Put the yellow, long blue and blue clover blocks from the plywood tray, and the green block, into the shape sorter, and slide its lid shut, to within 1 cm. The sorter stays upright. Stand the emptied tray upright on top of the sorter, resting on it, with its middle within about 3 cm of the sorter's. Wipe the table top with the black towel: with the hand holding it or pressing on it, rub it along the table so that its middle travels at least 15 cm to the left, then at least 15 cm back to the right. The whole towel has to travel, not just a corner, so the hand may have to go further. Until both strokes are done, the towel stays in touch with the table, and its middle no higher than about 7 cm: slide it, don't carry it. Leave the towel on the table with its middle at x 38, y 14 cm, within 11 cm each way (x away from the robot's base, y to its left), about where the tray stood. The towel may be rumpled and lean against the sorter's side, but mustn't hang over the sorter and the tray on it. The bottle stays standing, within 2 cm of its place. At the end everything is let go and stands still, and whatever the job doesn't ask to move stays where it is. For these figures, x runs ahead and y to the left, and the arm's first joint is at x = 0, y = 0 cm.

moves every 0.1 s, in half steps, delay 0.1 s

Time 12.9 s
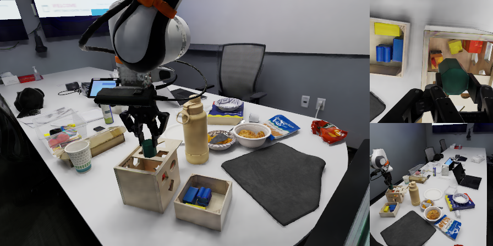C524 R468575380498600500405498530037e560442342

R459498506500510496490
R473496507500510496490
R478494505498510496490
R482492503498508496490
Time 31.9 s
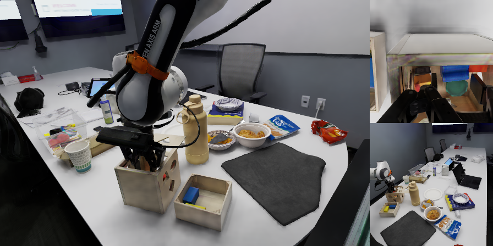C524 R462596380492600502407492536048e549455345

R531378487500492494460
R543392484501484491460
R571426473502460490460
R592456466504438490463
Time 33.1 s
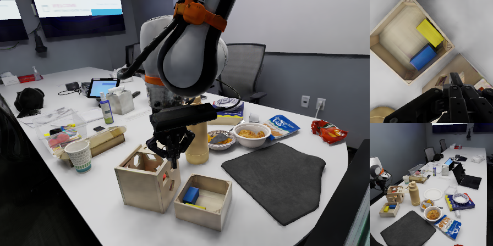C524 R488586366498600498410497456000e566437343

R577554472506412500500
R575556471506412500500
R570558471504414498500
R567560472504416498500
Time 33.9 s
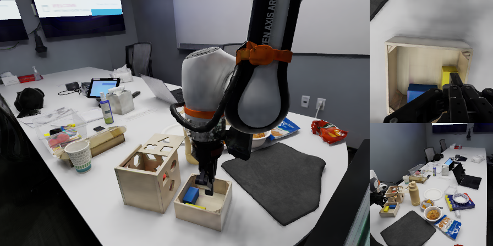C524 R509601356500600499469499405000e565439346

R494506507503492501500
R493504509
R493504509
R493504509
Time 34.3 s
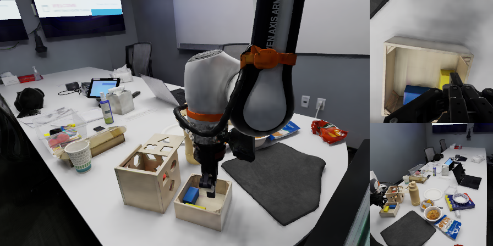C524 R509602355500600499472499404000e564440347

R494504511
R495504509
R494504507
R495504504
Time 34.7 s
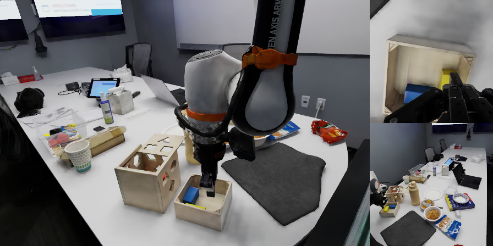C524 R509602357500600500473500404000e564440347

R496502500
hold
hold
hold
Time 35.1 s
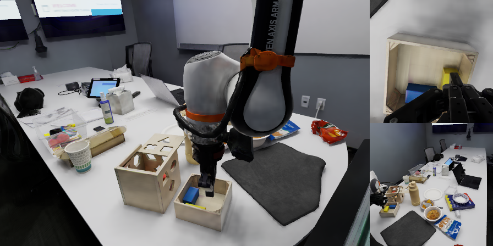C524 R508602357500600500472500404000e563440347

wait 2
R496514500
R492528501
R492546501
R494562500
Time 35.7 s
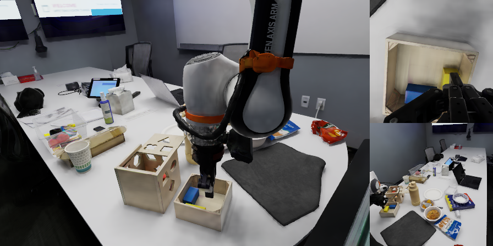C524 R508604357500600500472500404000e561442348

R496572500
R496576500
R496566502
R494554502
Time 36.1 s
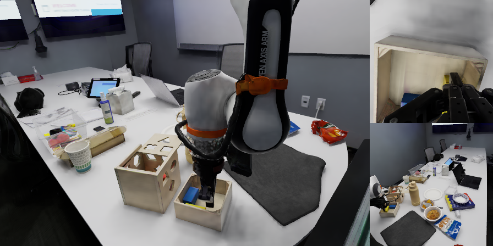C524 R508614356500600500472500404000e555448349

R501532502
R504516500
R504504500
hold
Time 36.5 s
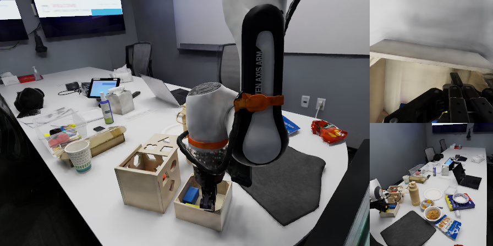C524 R509618356500600500472500404000e552453349

R497498508500496500500
R490498517
R485498526500482500500
R484500535500470500500
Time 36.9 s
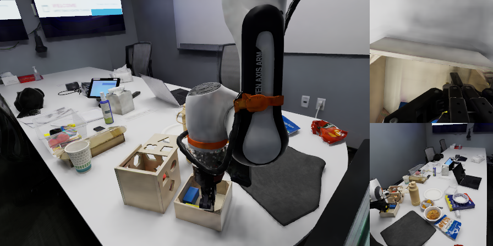C524 R508618357500600500473500404000e552453349

R489502541499460498500
R490504543498456496500
R493504540498458496500
R491502532498462496500
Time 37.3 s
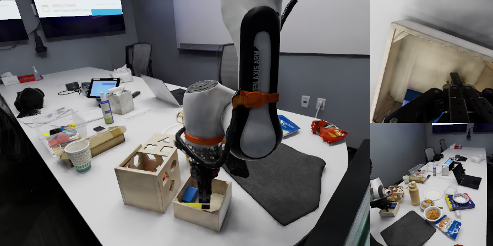C524 R505618363498600501492501400000e552453353

R494502518498474496500
R497502508498482494500
R506490500496490495500
R516480498496492495500
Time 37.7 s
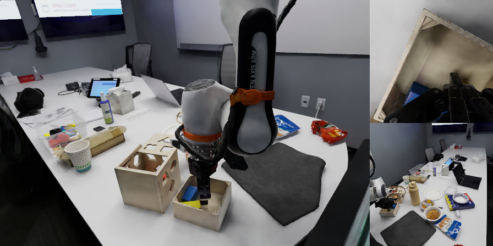C524 R505618365498600501501501400000e553454355

R514458498497494497539
R514440496498496496539
R502428488498498496536
R491426478498500496528
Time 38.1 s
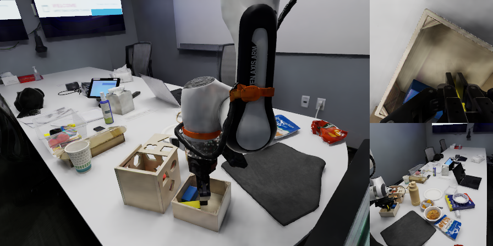C524 R504615365498600501502501400019e555452356

R489436474498502494519
R495448476498504494511
R504464483498506494500
R511476491498506494500
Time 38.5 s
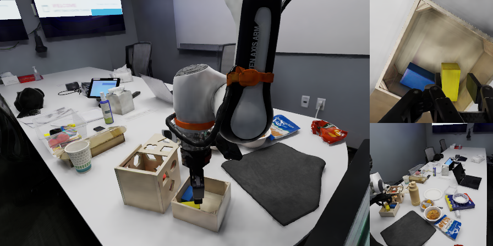C524 R500608362498600501502501400039e558448354

R515484494498504494500
R517486495498504494500
R517486493498504494500
R517486493498502494500
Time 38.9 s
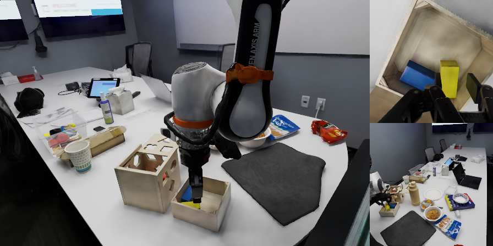C524 R500608362498600501501501400039e559447353

R513486495
R509488496
R506490500
R503496503
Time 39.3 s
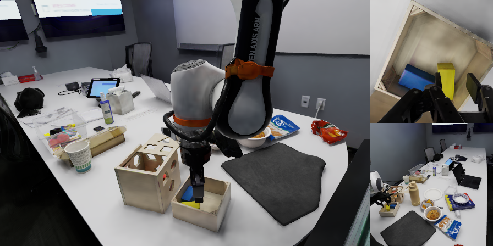C524 R501606361500600500500500400039e560446353

R502500504
R499504503
R498504501
R497504499
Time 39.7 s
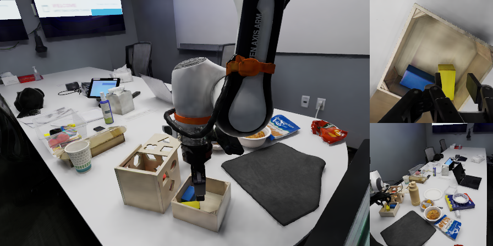C524 R502605362500600500501500400039e561445353

R497504499
R497504499
R497504499
R497504499
R497504499
R497504499
R497504499
R497504499
R496504500
R496502502
R496502502
R494502502
R494500502
R488500503500508500500
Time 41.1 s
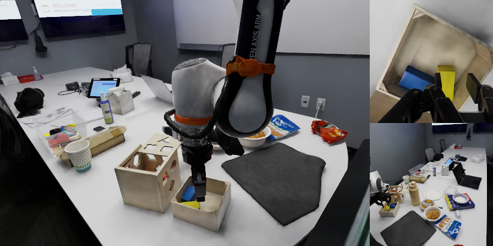C524 R502606361500600500501500400039e560445353

R484500504500516500500
R486500504500514500500
R492502501500510500500
R491516499499506498500
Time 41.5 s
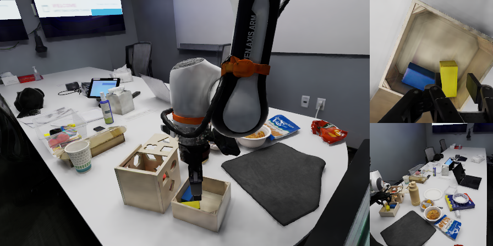C524 R500606362499600500496500400039e560446354

R489528500
R489546500
R493560499
R501562497
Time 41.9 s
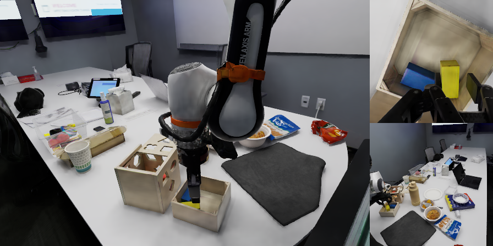C524 R499609362500600499496499400039e558448354

R506560498
R504540500
R501522502505504502500
R498508505505504502500
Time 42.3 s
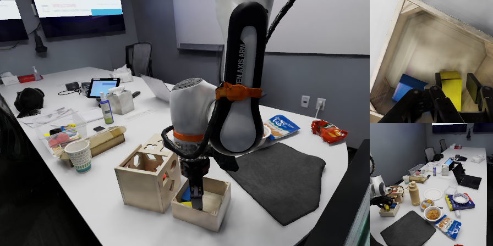C524 R501617361501600498495498400039e553454356

R495500504505502502500
R497498503
R497500503
hold
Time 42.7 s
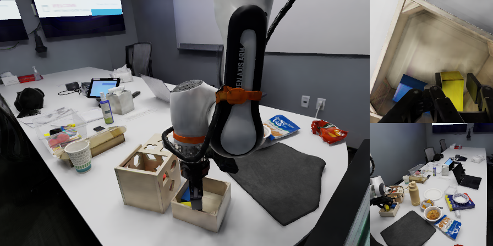C524 R500617362501600499495499400039e552454355

hold
R503500501501500502461
R503500501500500500461
R504500500500500500464
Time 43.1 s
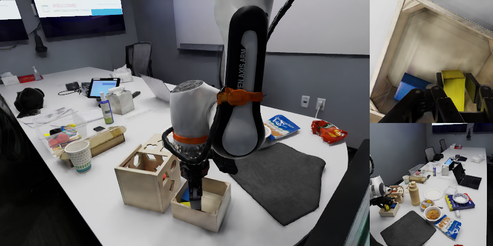C524 R500617362500600500494500400029e552454354

R504500500500500500471
R504500500500500500471
R504500500500500500471
hold
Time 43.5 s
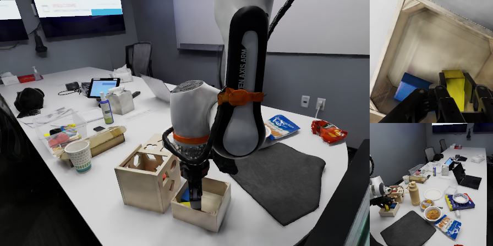C524 R500617362500600500494500400028e552454354

hold
hold
hold
R520488496
R536476494
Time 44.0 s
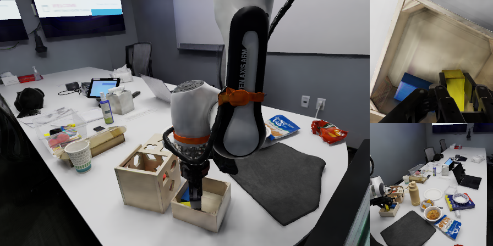C524 R500617362499600500494500400028e553454354

R538448493
R532418493
R516382496
R508356499
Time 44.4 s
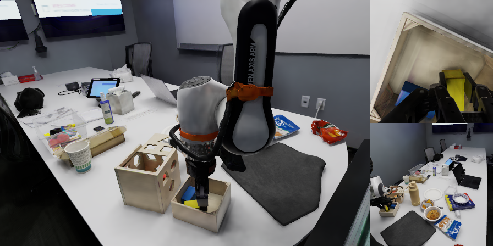C524 R504612361499600500494500400028e557449353

R501350502499514498490
R496354506498528496490
R487366510498554496490
R477378507497572497490
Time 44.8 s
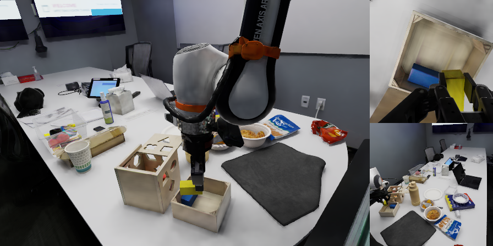C524 R502594363499600501482501402028e568438350

R466390507497584497490
R456398508497590497490
R441414509497590497490
R432428513495590498490
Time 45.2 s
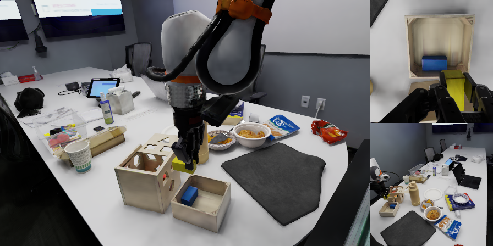C524 R498582366499600502447501415028e574433346

R424450516495592498490
R420468520495592498490
R410486522495594498490
R401502524494594496490
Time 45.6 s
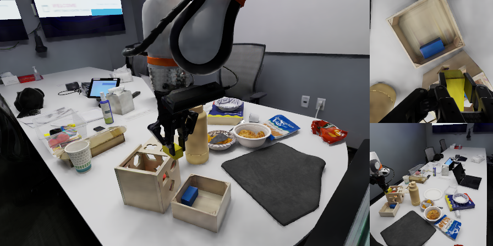C524 R487574371498600502412499453028e573433345

R393514525492594497490
R390520526492594497490
R388520527492592497490
R387520525494592496490
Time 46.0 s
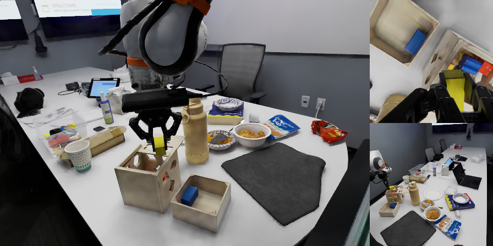C524 R474576376498600502400498498028e565439345

R403514516494576496490
R418512510492560497490
R444508500492536497490
R465502493492520497490
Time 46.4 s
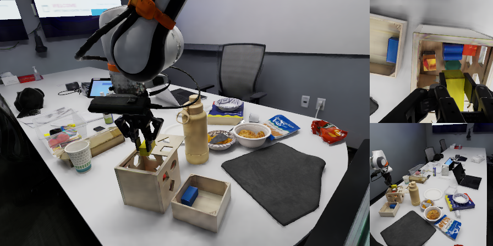C524 R464578381499600503405498531028e557446346

R478498488492510497490
R484494483492506497490
R488494481492504497490
R490494480492502497490
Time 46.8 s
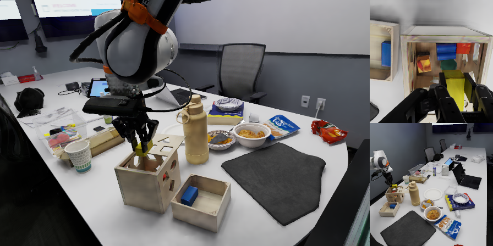C524 R462579381499600503406498535028e555448346

R491494484495500498490
R494498490
R497500497
hold
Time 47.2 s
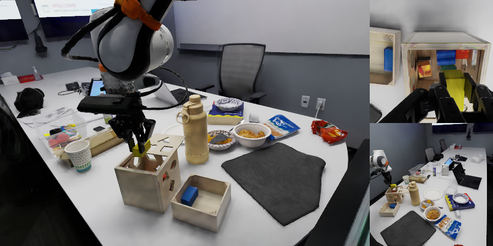C524 R461578379500600500407500536028e555448345

R502502504
hold
hold
hold
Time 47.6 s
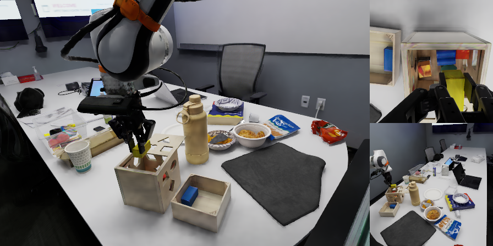C524 R461578379500600500407500536028e554448345

hold
hold
R501516502
R502534504
R502558504
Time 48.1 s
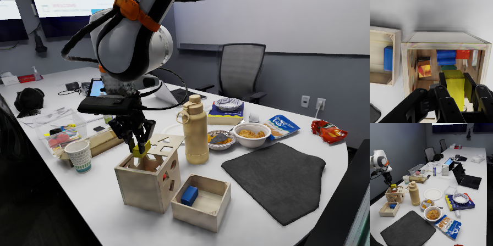C524 R461579379501600500406501535028e554449346

R500576504
R494586507
R490588506
R488574507
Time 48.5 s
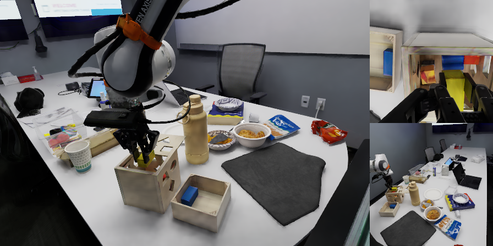C524 R463590379502600500406502535028e551453346

R485558506
R485534517502500510490
R487516527502500516490
R493506540504500520490
